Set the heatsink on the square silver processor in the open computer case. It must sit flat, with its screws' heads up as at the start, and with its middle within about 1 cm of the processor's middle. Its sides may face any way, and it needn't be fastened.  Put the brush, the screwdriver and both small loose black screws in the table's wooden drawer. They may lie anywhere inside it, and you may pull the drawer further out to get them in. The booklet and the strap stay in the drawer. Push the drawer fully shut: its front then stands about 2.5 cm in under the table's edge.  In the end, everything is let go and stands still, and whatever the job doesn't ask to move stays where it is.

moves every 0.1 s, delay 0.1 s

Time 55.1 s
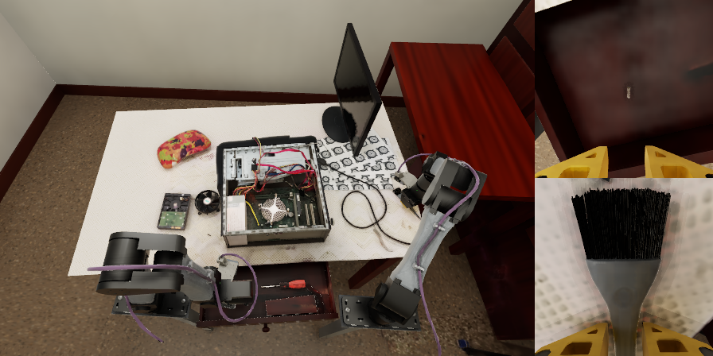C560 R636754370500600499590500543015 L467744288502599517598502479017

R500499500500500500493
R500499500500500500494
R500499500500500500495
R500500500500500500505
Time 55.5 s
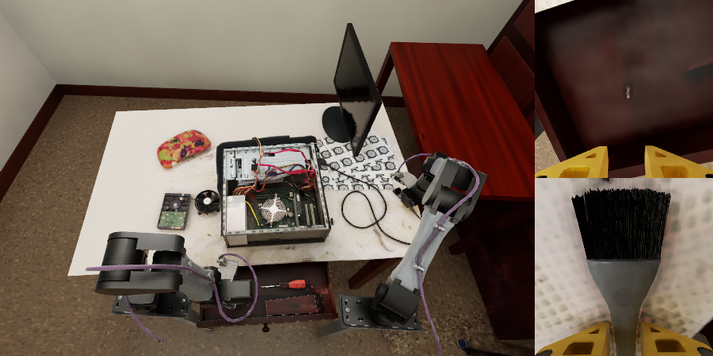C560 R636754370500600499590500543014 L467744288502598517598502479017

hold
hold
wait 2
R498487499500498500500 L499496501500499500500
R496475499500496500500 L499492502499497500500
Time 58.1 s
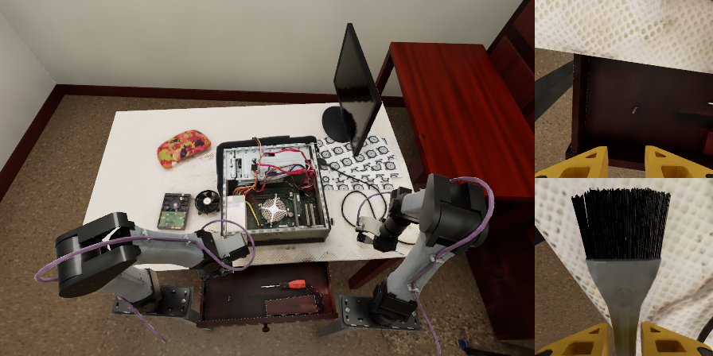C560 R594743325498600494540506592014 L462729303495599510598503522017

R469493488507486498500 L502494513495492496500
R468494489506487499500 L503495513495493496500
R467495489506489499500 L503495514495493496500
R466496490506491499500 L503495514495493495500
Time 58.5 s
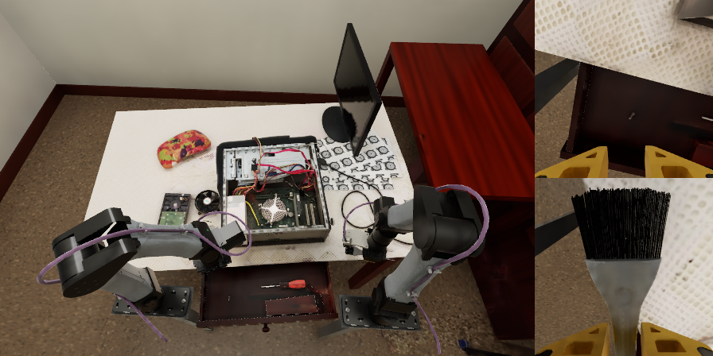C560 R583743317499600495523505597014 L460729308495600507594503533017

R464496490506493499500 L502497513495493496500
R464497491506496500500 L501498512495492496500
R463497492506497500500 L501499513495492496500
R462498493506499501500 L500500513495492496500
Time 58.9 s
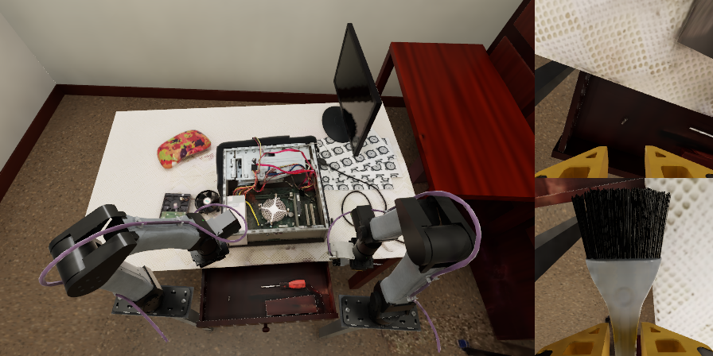C560 R571744310501600495508505600014 L458728312496600505590501543017

R460498493506500501500 L499501513495492496500
R458498495505501501500 L499502513495493496500
R457498495505502502500 L500502514495493496500
R457500495504504502500 L501502514495493495500
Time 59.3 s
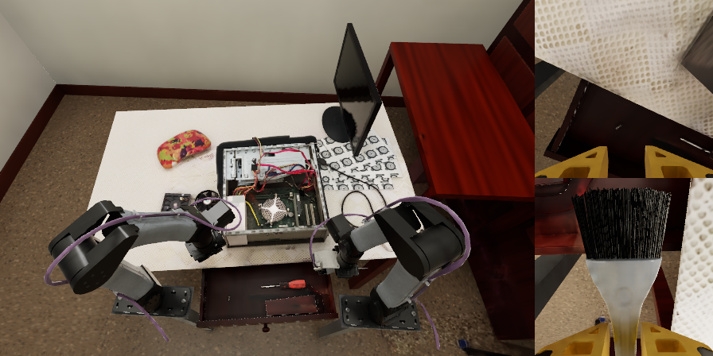C560 R559744305502600497497503600014 L455728316497600502585501553017

R455501497504505502500 L501502515496492495500
R452501499503505502500 L501502515496492495500
R449501502504505503500 L501503516496492495500
R449501502504506503500 L501503517496492494500
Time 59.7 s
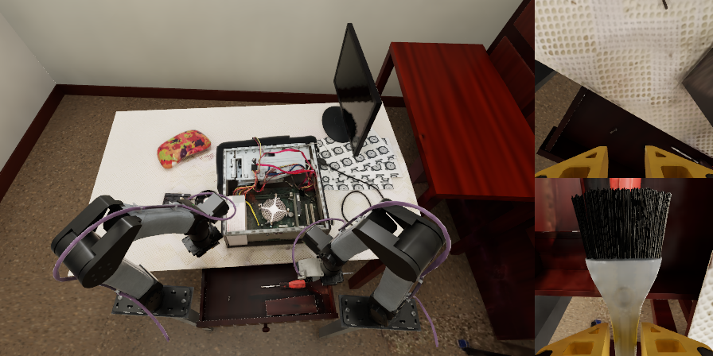C560 R546746301503600497493503600014 L453729319498600499579502561017

R450501500503506503500 L501503517497492494500
R450501500502506502500 L501503517497492494500
R450501500502506502500 L502503518498492493500
R452501499501506501500 L501504519498492493500
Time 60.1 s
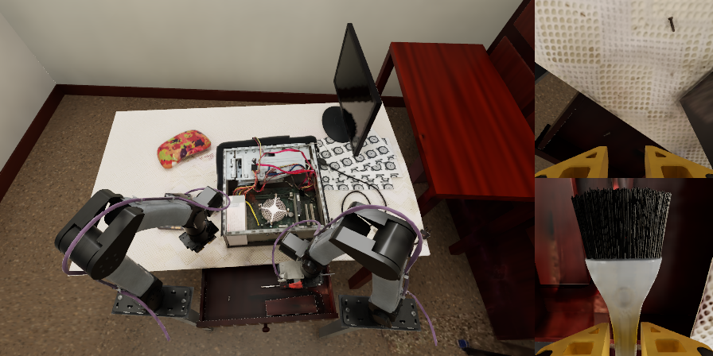C560 R531747301501600500492500600014 L450729323499600497572503569017

R455501496500506500500 L501504520498491493500
R457501495500505499500 L502504521498491493500
R458501495500505499500 L503504522499491493500
R458501495500505498500 L503506522499491493500
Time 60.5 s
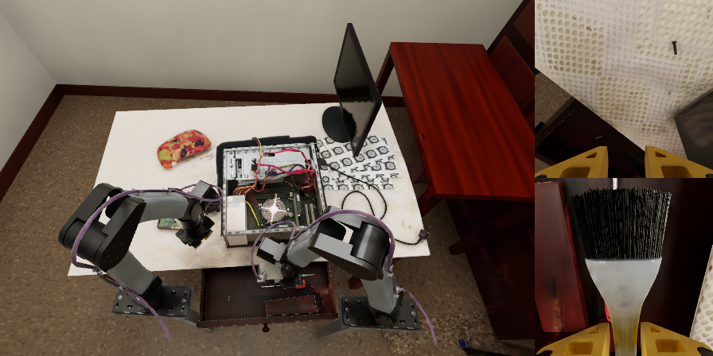C560 R516749301499600501492499600014 L447730326501600494565504576017

R459502495499505498500 L503507522499491493500
R459502494499505498500 L502507523499490493500
R459502494499504498500 L502507523500489493500
R460501493499504497500 L504509523500489493500
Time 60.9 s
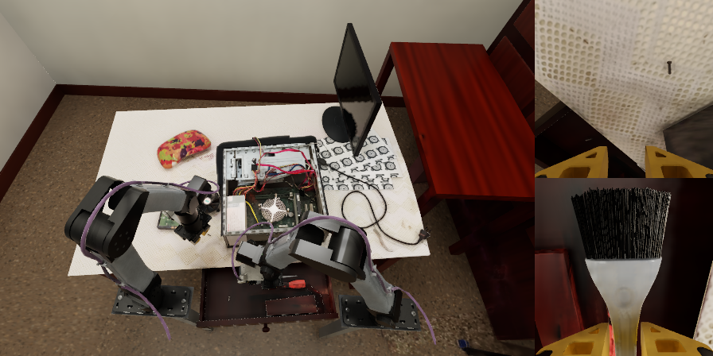C560 R501751300498600501493499600014 L445732330503600492558505581017

R459501493500504497500 L505511522500490493500
R461503492500504497500 L507513522500491493500
R462506492500503497500 L507513522501491494500
R467513492500503496500 L508513521501492494500
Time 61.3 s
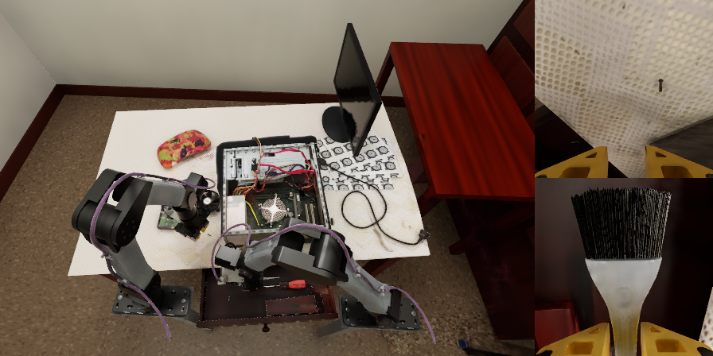C560 R486753299498600501493499600014 L444735334505599491551505586017

R471518493500503497500 L508512520501493494500
R482513494500503497500 L508509518501494494500
R490515495500503497500 L508509515501496494500
R492515496500503498500 L509509513501497494500
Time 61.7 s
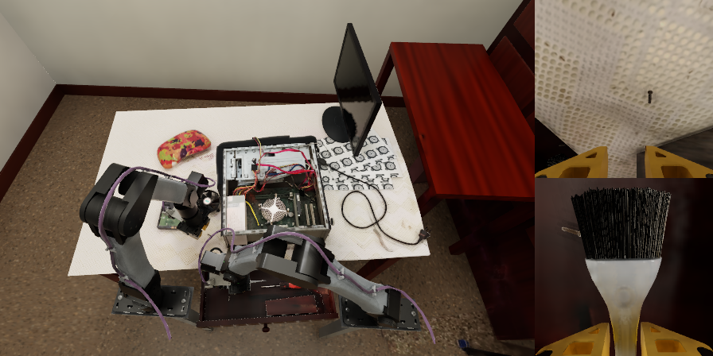C560 R478759298499600500493500600014 L444738336506599491547505588017

R490517496500503499500 L509509512501497495500
R490515496 L509508512501497495500
R489512496 L509507512501497495500
R488508497 L509507512501498495500
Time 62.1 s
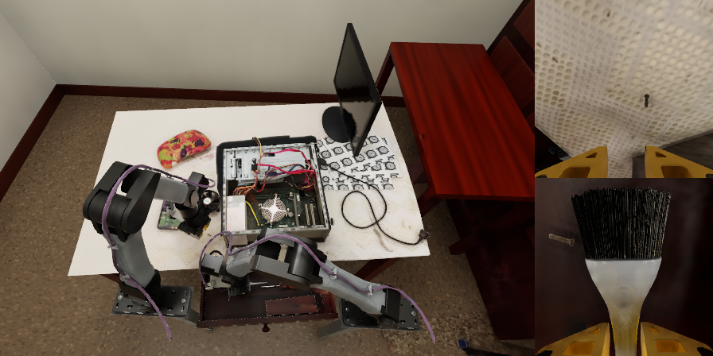C560 R478766298502600499494501600014 L445739337507599491545505589017

R488506497501502502500 L509508511501498495500
R488506498501502502500 L510507510501499495500
R487507498502502503500 L510507510501499495500
R487507498502502503500 L510507510501499495500
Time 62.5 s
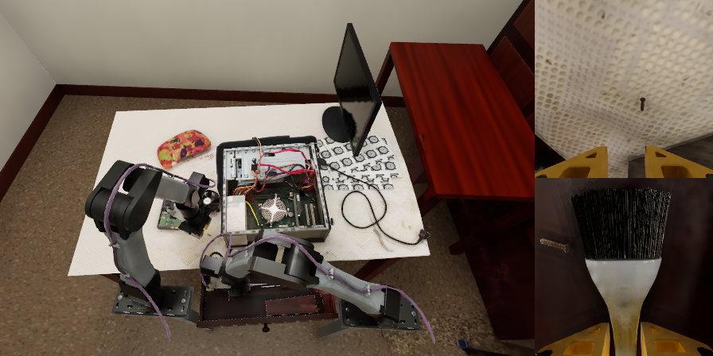C560 R478769298504600499494502600014 L445740338507599492544504590017

R487505498502502503500 L509507510501499495500
R487502498502502503500 L509506509500499495500
R487499499502502503500 L509505509500499495500
R487498499502502504500 L509504509500499495500
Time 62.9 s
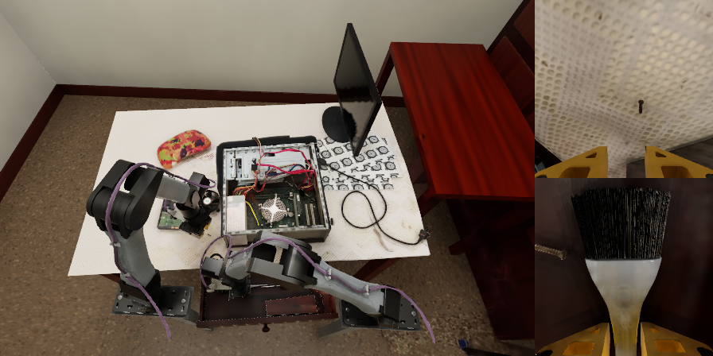C560 R478771297504600499494502600014 L445741338507599492544504590017

R487498499502502503500 L508504508500499495500
R487498499502502503500 L508504507500499495500
R489498500501502503500 L507504506500499496500
R494499500 L505502504
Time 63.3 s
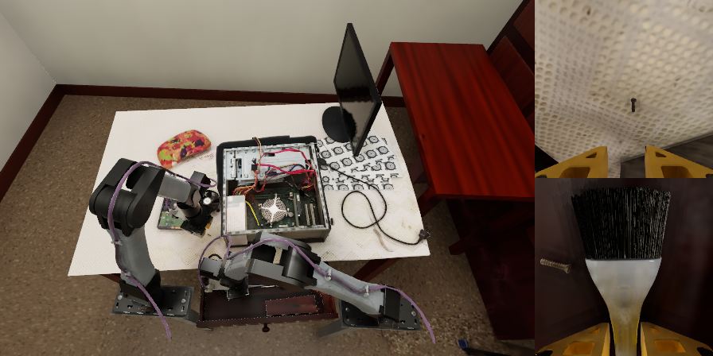C560 R476770297502600499495501600014 L446742339510599492544503590017

L503501503
hold
hold
hold
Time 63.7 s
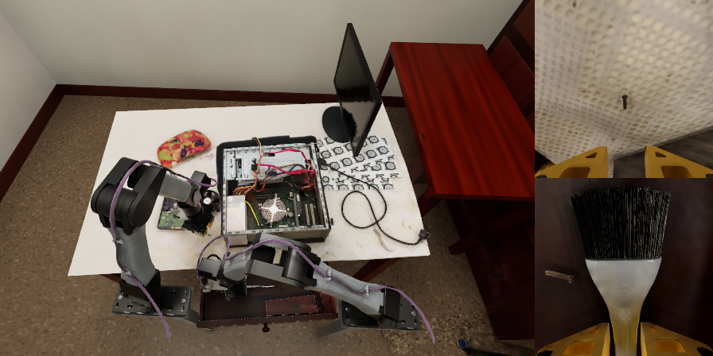C560 R475770297501600500496500600014 L448742340512599492543502590017

hold
R501500501501500499515 L499508500
R501500501500500499515 L499516500
R501499501500500500510 L499523500
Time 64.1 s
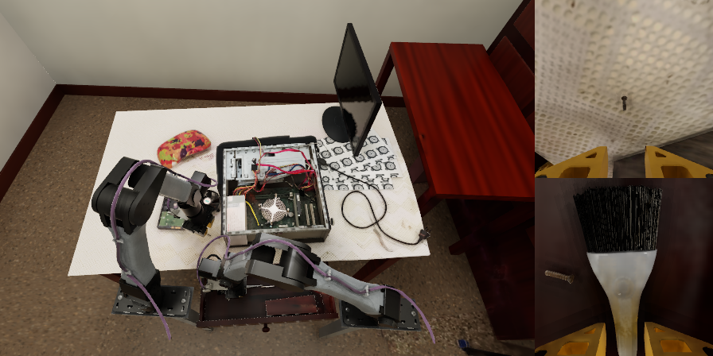C560 R475770297500600500496500600023 L448743340512599492543502590017

L499524500
R502490500 L499519501
R501481500 L499515501
R502467500 L499509500
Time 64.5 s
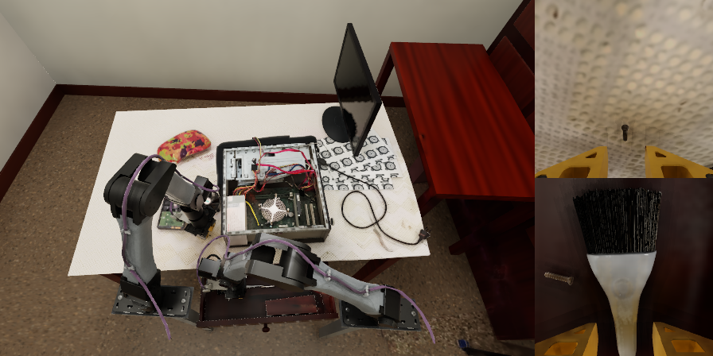C560 R475770297500600500496500600028 L448750340512599491543503590017

R502454500 L498505498
R501451501 L498502497
R498450501 L498502495
R502456500 L497503495
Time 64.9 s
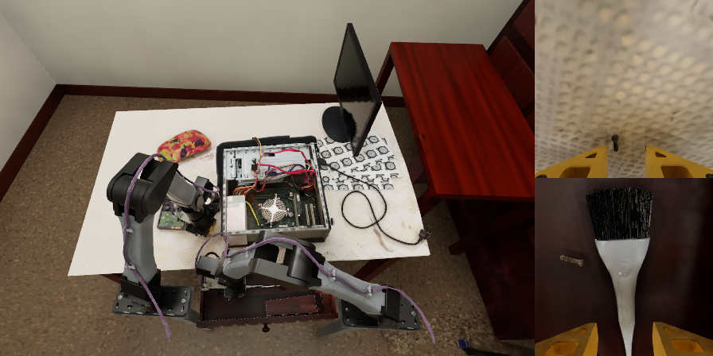C560 R474763297500600500496500600028 L448752341512599493543501590017

R507461499 L497503494
R508465499 L497503494
R507470499 L497503493
R507472499 L497503493
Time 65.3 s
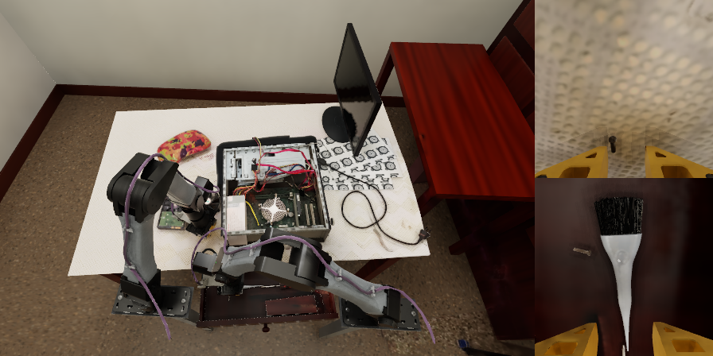C560 R473756297500600500496500600028 L448752341512599493543501590017

R506473499 L497503493
R505472500 L497503494
R504471500 L498503495
R503472500 L498502498
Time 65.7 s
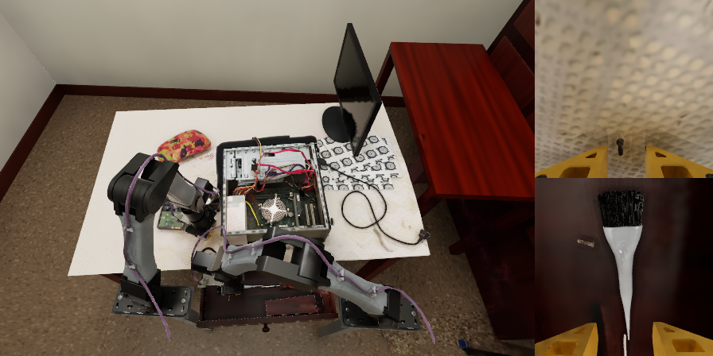C560 R474754297501600499496501600028 L448753340512599492543502590017

R503474500 L499502499
R503477500 L499502500
R503479500 L499503500
R503480500 L499503500
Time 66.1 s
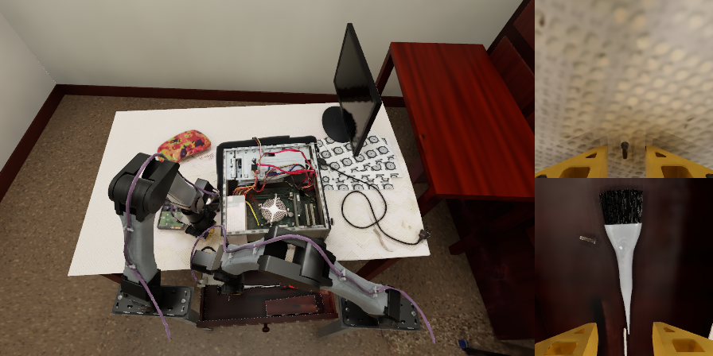C560 R474752297501600499496501600028 L448753340512599492543502590017

R502480500 L500502501501501500495
R501482500 L500501501501501500495
R501488500 L500500500500501500494
R503496500 L499500499500501500495
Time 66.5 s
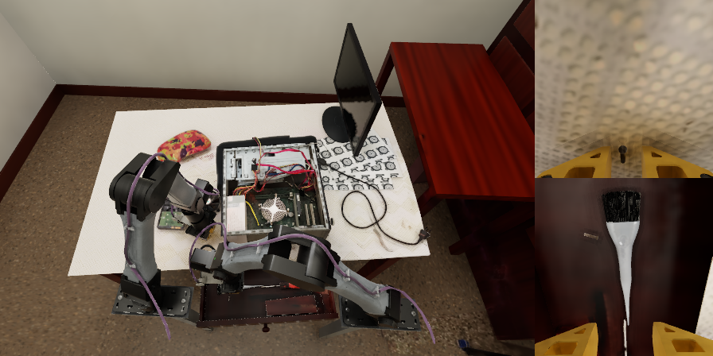C560 R474747297500600500496500600028 L448754340512599492543502590012

R504502500 L499500499500501500495
R503503500 L499500499500501500495
R501502501 L499500498499501501495
R500502500 L499500498
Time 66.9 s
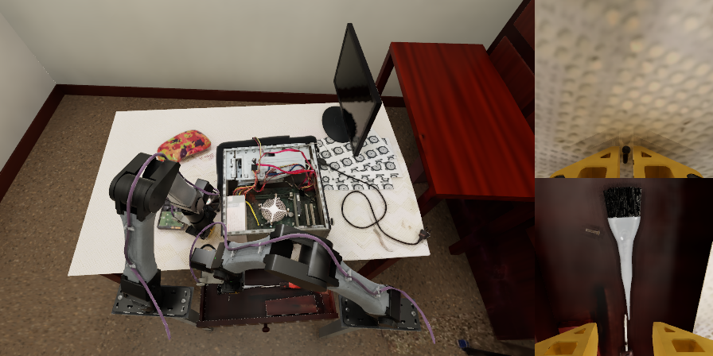C560 R475746297501600500496501600028 L448754340512599493543501590003

R500502500 L499500498
R499502500 L499500498
R499502501 L499500498499501501507
R499502501 L499500498
R499502500 L499500498
R499502500 L499500498
L499500498
L499500498
L499500498
hold
L499500499
hold
